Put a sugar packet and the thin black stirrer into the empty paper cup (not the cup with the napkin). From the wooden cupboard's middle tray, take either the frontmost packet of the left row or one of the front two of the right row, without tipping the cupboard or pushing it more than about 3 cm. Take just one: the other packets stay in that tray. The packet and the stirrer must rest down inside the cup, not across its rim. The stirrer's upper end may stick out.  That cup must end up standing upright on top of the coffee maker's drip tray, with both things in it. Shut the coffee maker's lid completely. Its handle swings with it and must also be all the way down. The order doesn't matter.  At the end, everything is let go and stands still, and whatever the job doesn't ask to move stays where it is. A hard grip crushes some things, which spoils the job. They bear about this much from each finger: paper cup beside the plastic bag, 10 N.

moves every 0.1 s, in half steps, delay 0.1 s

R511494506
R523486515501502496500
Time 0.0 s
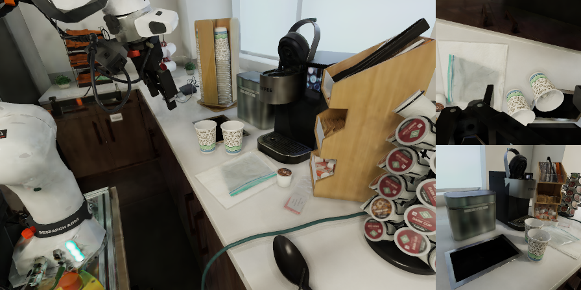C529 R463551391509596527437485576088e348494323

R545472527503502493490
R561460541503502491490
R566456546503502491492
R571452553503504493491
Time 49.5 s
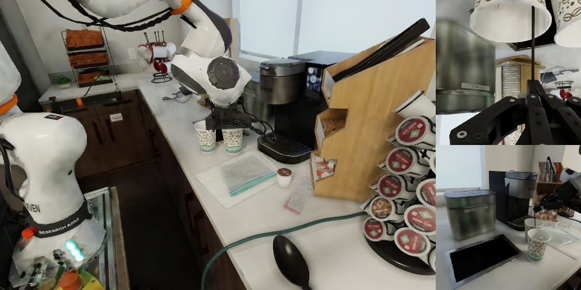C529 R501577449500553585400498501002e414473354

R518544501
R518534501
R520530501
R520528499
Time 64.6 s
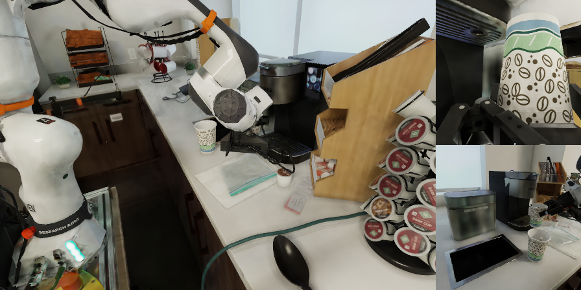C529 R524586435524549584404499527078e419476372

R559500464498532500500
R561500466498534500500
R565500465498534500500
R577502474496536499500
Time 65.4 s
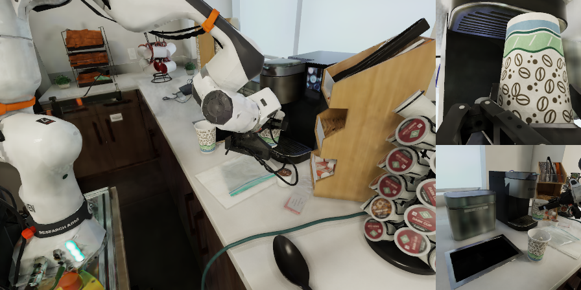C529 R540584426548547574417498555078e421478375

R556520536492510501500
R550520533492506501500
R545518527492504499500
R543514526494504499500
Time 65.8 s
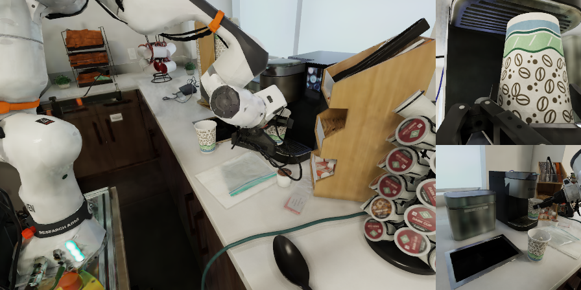C529 R546585431550548572418498558078e423481382

R538512524494504499500
R534512525496504499500
R532512525
R530512526
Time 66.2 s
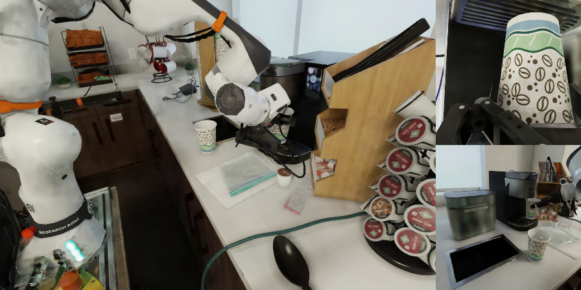C529 R548585433550549571419499558078e424482386

R530514526
R526514520
R523514515
R520514511
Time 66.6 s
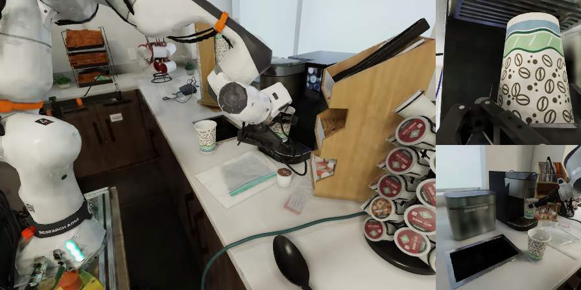C529 R550585435550549571419499558078e425484387

R518512511
R518512511
R516512512
R514512510
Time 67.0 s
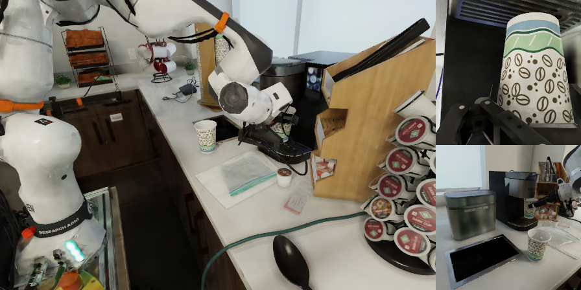C529 R551585436551549571419499559078e425484388

R511510506
R507506503
hold
R501498496
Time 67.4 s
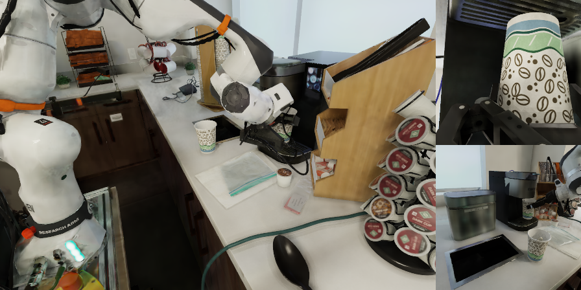C529 R552587437551550570419500559078e426486391

R499496496
R498496498
R496496501
R494496501
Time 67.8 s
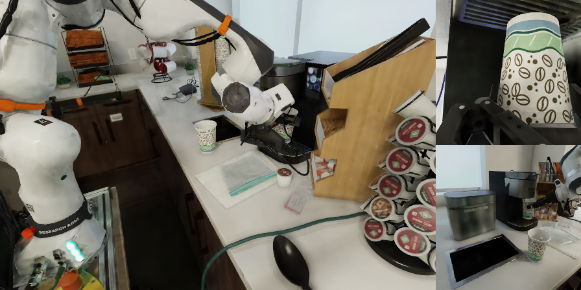C529 R553587437552550569420500560078e426486391

R494496501
R494496501
R494496501
R494496501
R494496501
R496498501
R496498501
R496500499
R496502499
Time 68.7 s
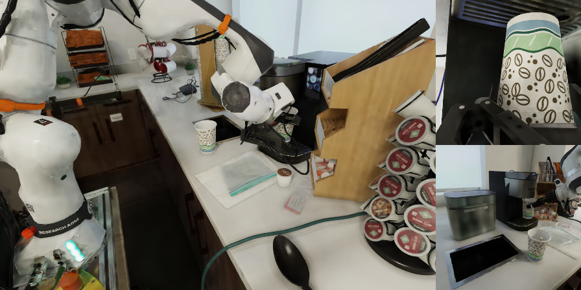C529 R553587437552550570420500560078e426486390

R496502499
R496502499
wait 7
R502512502
R502522502
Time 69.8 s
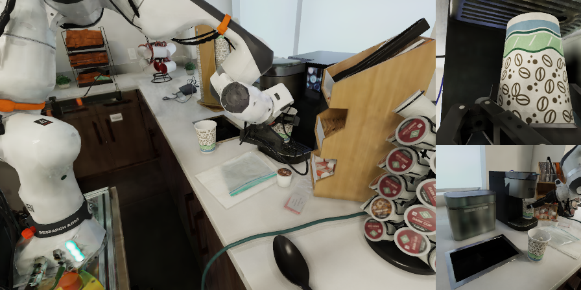C529 R552587437552550570420500559078e426485390

R503524504
R507528503
R511528502
R512530502
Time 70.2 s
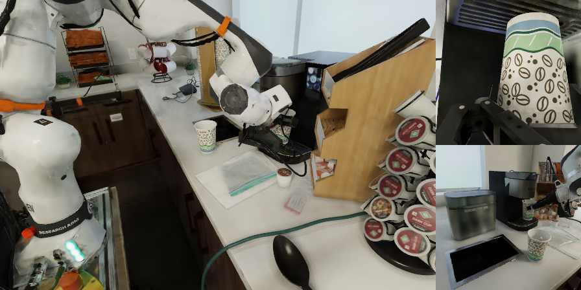C529 R551589437551550570419500559078e426486390

R514526502
R514526502
R514526502
R516528501
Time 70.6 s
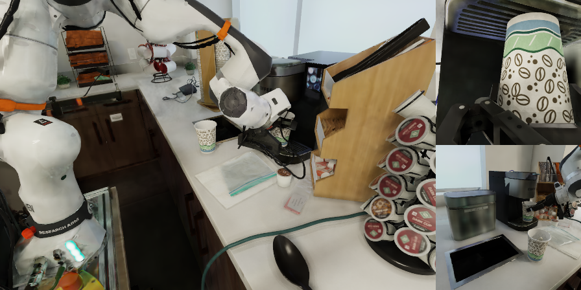C529 R551591437551551569419500559078e426487392

R516524499
R516518499
R516514501502500500510
R516510501502500500510
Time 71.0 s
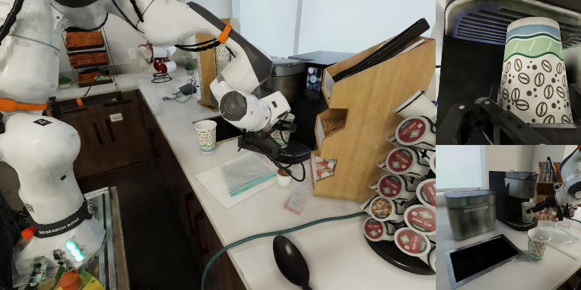C529 R551593437551551569419500559079e427487393

R516510501502500500507
R516510501
R516510501
R513508504
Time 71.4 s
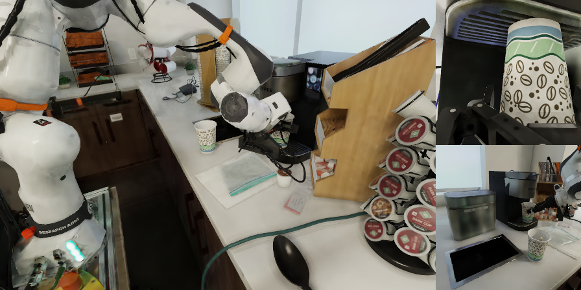C529 R551594437551551570419500559088e428488393

R509504505
R505502503
hold
hold
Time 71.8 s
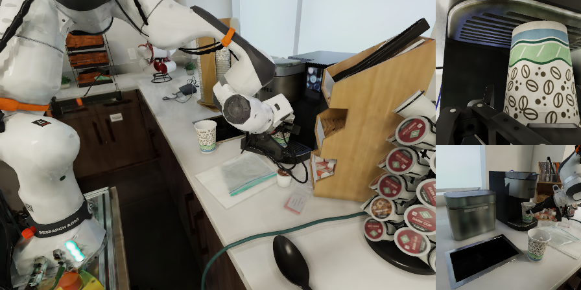C529 R553595437551550570419500559088e429489394

hold
hold
hold
hold
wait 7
